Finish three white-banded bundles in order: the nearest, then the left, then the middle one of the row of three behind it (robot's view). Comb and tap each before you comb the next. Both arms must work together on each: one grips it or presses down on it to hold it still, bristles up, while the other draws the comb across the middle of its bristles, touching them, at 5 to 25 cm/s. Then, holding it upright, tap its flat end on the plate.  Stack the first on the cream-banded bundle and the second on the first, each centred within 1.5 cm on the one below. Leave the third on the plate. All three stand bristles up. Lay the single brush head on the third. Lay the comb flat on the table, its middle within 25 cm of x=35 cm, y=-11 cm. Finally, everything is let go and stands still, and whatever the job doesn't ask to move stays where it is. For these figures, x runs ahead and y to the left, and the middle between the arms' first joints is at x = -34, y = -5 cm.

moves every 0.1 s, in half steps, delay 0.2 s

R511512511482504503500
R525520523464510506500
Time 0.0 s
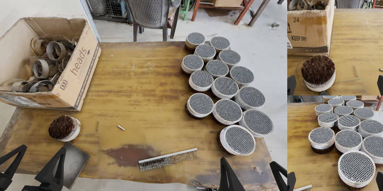C562 R546577252506538592600502492099e548574134 L430576258504537593600499496100e413574139

R532510538462514506500
R532506544464514506500
R528518539460512506500
R530528535458512506500
R532522536460514506500
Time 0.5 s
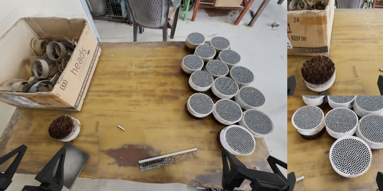C562 R551585257510571570598504482099e549573148 L430576258504537593600499496100e413574139

R536524534458514506500
R534524534458512506500
R536524532458512504500
R527516521476508501500
R523506511494504498500
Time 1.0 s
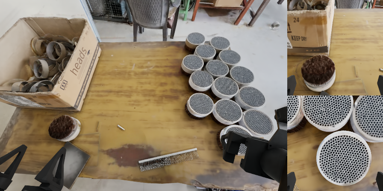C562 R555591264509593537596502472099e550569167 L430576258504537593600499496100e413574139

R518502499
R516502495
R516502495
R516502495
R512502495
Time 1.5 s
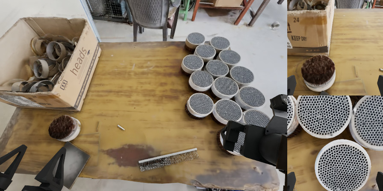C562 R556590266509593535596502471099e550567173 L430576258504537593600499496100e413574139

R506504498
R502502498
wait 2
R502516500504500498500
R504528502508500498500
R502542496506500498500
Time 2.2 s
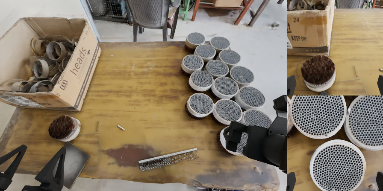C562 R558590267511592537595501470099e551567172 L430576258504537593600499496100e413574139

R500544496508500498500
R496540498508500500500
R494538498506500500500
R492522498
R490510499
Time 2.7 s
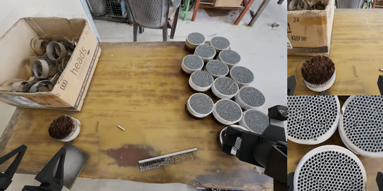C562 R561600266515588545595499469099e551569168 L430576258504537593600499496100e413574139

R490502503
R490502503
R490500503
R490500503
R490500503
R492500502
R494500502
hold
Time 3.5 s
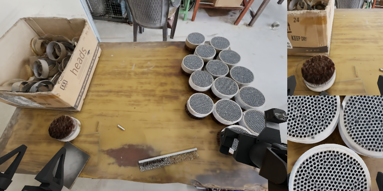C562 R560601266515588545595500469099e550569167 L430576258504537593600499496100e413574139

hold
R498498502502500500460
R498498500502500500460
R500498500500500500475
R500498500500500500485
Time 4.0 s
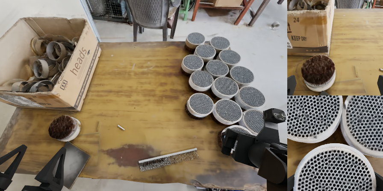C562 R560601266514588545595500469076e550569167 L430576258504537593600499496100e413574139

R500498502500500500485
R502498500500500500485
R502488500
R500476500
R502462502 L526500497489504479500
R504448504 L550500495480506459500
R484428507516492503490 L558484501482506455500
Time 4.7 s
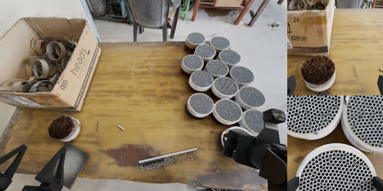C562 R559600265513590542595500469076e550569166 L432578257509542590600492494100e415574139

R464412510529486511490 L562472505483506451500
R448428509539480516490 L554472505484504453500
R438464501541478518490 L556478503481504451500
R433494489535478520490 L558480503481504451500e521502525
R431494491535478522490 L558482503482506453500e513500527
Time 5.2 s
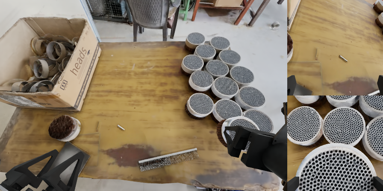C562 R548584268496577564597517486076e549570163 L448577255535551578586449495100e423575143

R438484497537478520490 L560488499482510457500
R436484497537478518490 L556490503480506453500
R436490497535478518490 L562494503477506451500e525500525
R430498496533476520490 L562498503475506451500e511500523
R432506495533476520490 L558502499476510457500
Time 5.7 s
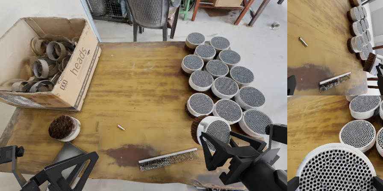C562 R530579268467545583592536517076e547573153 L463573254562542566552415505100e431576147

R430510494531474520490 L558500501478510455500
R432514495529474519490 L564498503475506451500
R434510499531474518490 L564500503473506451500e517498517
R436512499531474516490 L571504520478506453500e504496534
R438502507533476516490 L570522534480510467500
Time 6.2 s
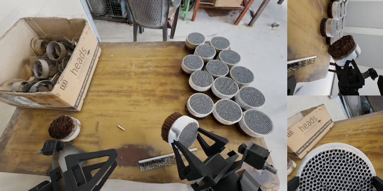C562 R510577266442505581575543551076e547573153 L479571253582520554509403522100e438575153

R438498511531476516490 L567526557485506479500
R438504509529476517490 L564526569494502492500
R466510508514486507490 L553520561e484488571
R492514508 L541522548e467488562
R504504502 L521524519498506506500
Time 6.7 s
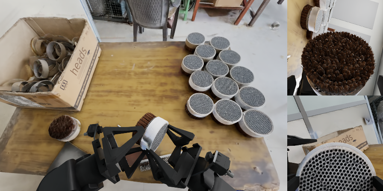C562 R494576267429475566557535575076e549570164 L494574266585510551493405530100e441573163

R506502500 L505514510
R506502500 L500506502
R506502500 L498504502
R506502500
hold
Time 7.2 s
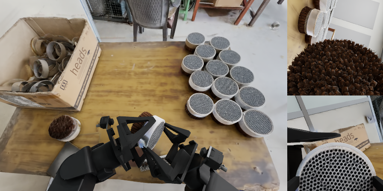C562 R494576267429475566557535574076e549570166 L497577268587512549496405530100e438572169

hold
hold
hold
hold
hold
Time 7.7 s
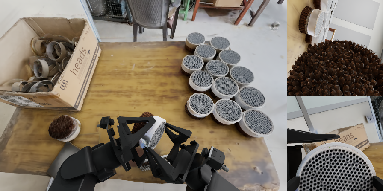C562 R495576267429475566557534574076e549569166 L496577268587512549496405531100e438572169

hold
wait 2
L500500500500500500461
L502500500500500500461
L500500500500500500476
L500500500500500500486
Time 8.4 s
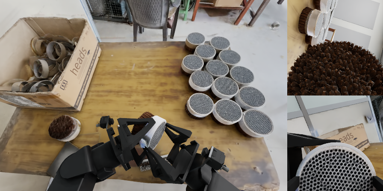C562 R495576267429475566557534574076e549569166 L496577268587512549496405531076e438572169

L500500500500500500486
L500500500500500500486
R500500500500500500525
R502500498500500500525
R523500483500498498518
R543502470500498496500 Le466500510
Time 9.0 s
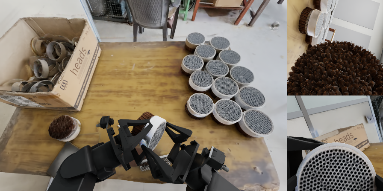C562 R495576267429475566557534574096e551569165 L496577268587512549496405531076e436572169

R552512467499490476496 L478506491519506515490e428500506
R549522469498480460500 L449524481536514538490
R541512484502476454493 L435524477538512534490
R528514491500474452495 L441524473540512532490
R516500503502472454492 L448526467538514530490
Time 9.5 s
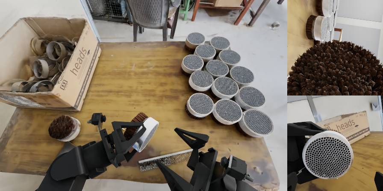C562 R506582259417497556554524581093e562566164 L487580268586519547516402510076e424571170

R514500505504472454495 L446526467536512530490
R518506503502474452493 L442524471538512532490
R518512501500474452495 L444524469538512532490
R514510499500472454492 L444524471538512530490
R516510503500474454495 L444522469537512528490
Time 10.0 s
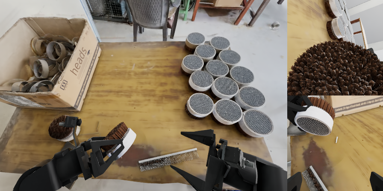C562 R511587258413535534538505592081e573557174 L472586263584530545546416470076e406569168

R518512503500474454493 L442526471538512530490
R520516501500474454495 L442530469536512530490
R520518503498474452492 L442528469536512530490
R520518501498474452495e513444557 L442528469535512528490
R518516503498476454493e511440560 L444526467535512528490
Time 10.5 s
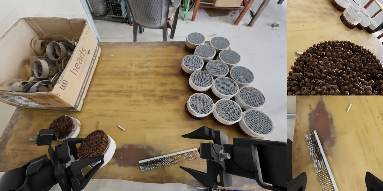C562 R516591257431571512513495599069e577547186 L457591258579538548561453437076e390563164

R528520499497474450495 L444526469535512528490
R524526499496474454492 L446522467535512526490
R518534499496474452495 L448518467535514526490
R502542502496478464495e473464551 L479502473521510511490
R492548500499482474500e470468546 L505494482504504498490
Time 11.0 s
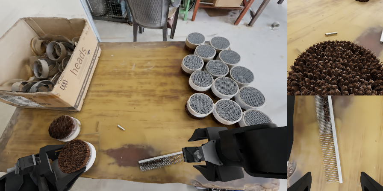C562 R525598256468595498488498599057e577537198 L440599254571544555562500421076e379558160

R508532500499490480500 L519488487502504492490
R498512498 L523488487502504492490
R490500503 L519490489502502492490
R488498503 L519490489502502492490
R490498503 L515496489
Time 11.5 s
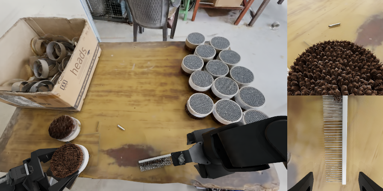C562 R525604256480598495481501598055e573532204 L438598253571545555561502420076e376555159

R492498502 L510500491
R498498502 L508498496
L504498500
hold
hold
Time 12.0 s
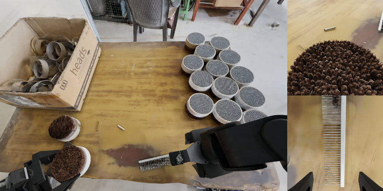C562 R524604256479598495480501598055e573532204 L439598251572543555560501420076e376556158

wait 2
R498504498
R494508494
R494510492
R493514488e504492504
R493514488e506490504
R505512490
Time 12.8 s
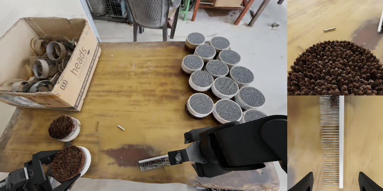C562 R522605256478597496481500598055e572532204 L440598251572543555560501420076e376556158

R506506500
R506508500
R506512498
R506516496e502490506
R506518496e502490506
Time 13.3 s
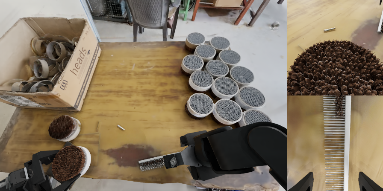C562 R521608255479598495480500598055e572532205 L440598251572543555560501420076e376556158

R512514497
R512518497
R500500500500500500500
R500500500
R504502498
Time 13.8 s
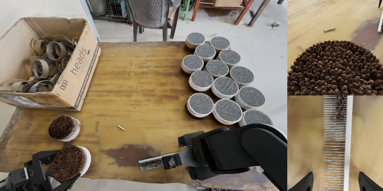C562 R520609255478597495478500598055e571530207 L440598251572543555560501420076e376556158

R502504498
R502504498500500502460
R502504496498500502460
R506504496498500498469
R506504498500500498481
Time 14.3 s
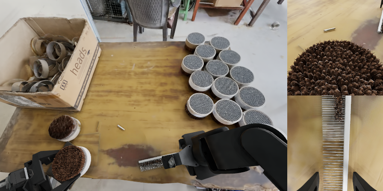C562 R520609255477597495478500598029e571530207 L440598251572543555560501420076e376556158

R504504498500500500481
R504504498500500500481
R504504498
hold
R500478500514504499490
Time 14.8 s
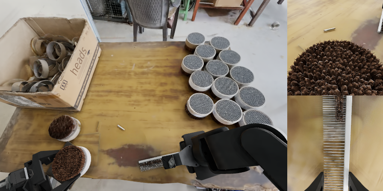C562 R520609255477597495478500598029e573531205 L440598251572543555560501420076e376556158

R498454502526508499490
R464428494530504504490
R429418492530502502490
R386414498534500506490
R366418499536498508490
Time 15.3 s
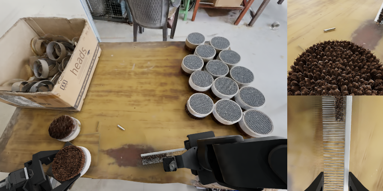C562 R519599257485598516487482598029e576534201 L440598251572543555560501420076e376556158

R359428491532498506490
R365430493530500506490
R368436495532500506490
R369442493532500504490
R381482480530500504490
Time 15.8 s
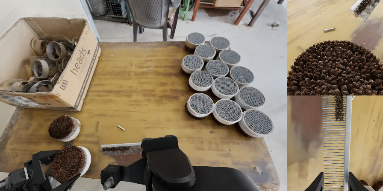C562 R490582261487588546492453588029e564542201 L440598251572543555560501420076e376556158

R393516473528500503490
R440546467524502501490
R473550479526504501490
R495534486512502499490
R501520488
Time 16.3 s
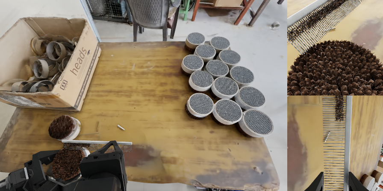C562 R470582259490569571497428570029e550549200 L440598251572543555560501420076e376556158

R502508494 L500496502
R504508496 L500494504
R504508496 L500496502
R504508496
R504506496
R502506496
R502506496
R502506496
R502504498
R500504498
L500496502
L500496502
L500496502
L500496502
L500496502
R501502480500502498490 L500496502
R502502462500506496490 L500496502
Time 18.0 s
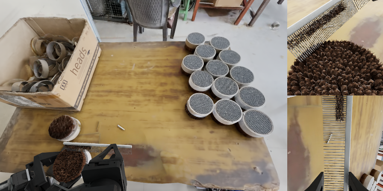C562 R470584258489569571497428569029e550552197 L440599250572544554560500420076e376556158

R495500446500506494490 L500496502
R491496442502504494490 L500496502
R485492443502504494490 L500496502
R483492441502504494490 L500496502
R486466461e483524473
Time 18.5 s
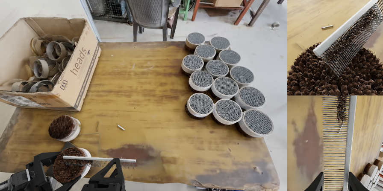C562 R474586247502570571497429570030e549556192 L440599250572544554560500420076e376556158

R491442478e489516481
R539444510501502510490
R580458532499502512490 L492508502
R611488548484508509490 L482512499496476502490
R607502557472512509490 L470514496496452502490
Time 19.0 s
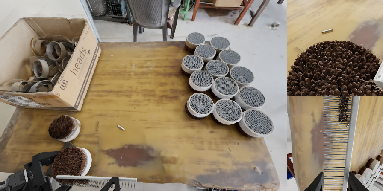C562 R479583241501574567494433574030e552558188 L440597251573542554560501420076e377557155

R585506566468514510490e541472516 L480514469498450496490
R578508570466514510490e528466529 L494524458496454494490
R580518568462516510490 L486518471498450496490
R590522568460516508490 L475512479500450498490
R592524569460518508490 L495508480500474496490
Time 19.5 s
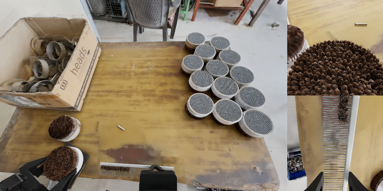C562 R500594246497594533503467595030e565552189 L430600252537543582591502458076e385563142

R588524568460518506490 L509510482
R567530557470514504490e505440560 L505506490
R549536550482512501490e495450552 L502506492
R528530531492504498490 L502508492
R509524524 L502506492
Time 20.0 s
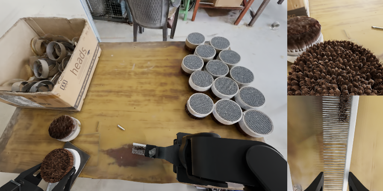C562 R517605255492600500512501599030e569542198 L429600250528541587595500469076e393567136

R491500520504502502520 L502508492
R489490515504502500521 L502504494
R487474515504500500517
R485462515
R483440517506500504500
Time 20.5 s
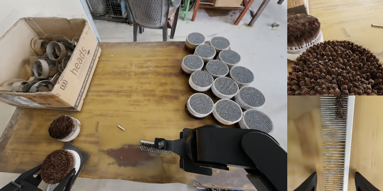C562 R521609257495600498515503599048e568540201 L429601250528542586595500469076e392567135

R479418521508498506500
R483434525510498505500
R493460524510500503500e511478511
R493474520508502504500e507482512
R495474520508498500500
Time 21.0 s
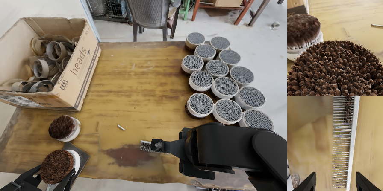C562 R519602256493600497515504599048e569539201 L429601249528542586595500469076e392567135

R489470525508498502500
R487470525508498502500
R489476521506500502500
R492488508
R498496502
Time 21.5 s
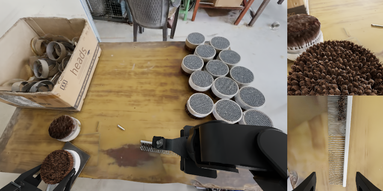C562 R519600258493600499514502599048e570537202 L429601249528542586595500469076e392567135

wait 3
L500506498
L500512496
L500514496
Re509482510 L498520498
Re509478512 L496524498
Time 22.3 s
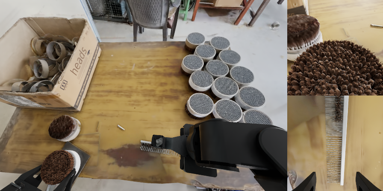C562 R519599258494600500514501599048e571537202 L430601249529541586595500468076e392567135

R506498502 L496526498
R510504499 L496526498
R504506498 L498526500
R502506498 L498524500
R502504498e509480510 L498524502
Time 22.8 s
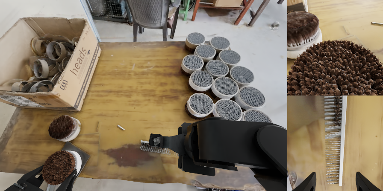C562 R518598259493600500513501599048e571534204 L429603249529541587595501468076e392567135

Re509478512 L500524502
R506498504 L500524502
R498496504 L498530500
R500500500 L500500500500500500490
hold
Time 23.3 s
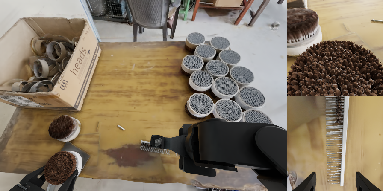C562 R519599258494600499514501599048e572533205 L429605249529540587595501468076e392567135

hold
hold
R515488523502516502507 L500490502
R526476545504530504507 L500476502
R540464568506542508514 L500496504
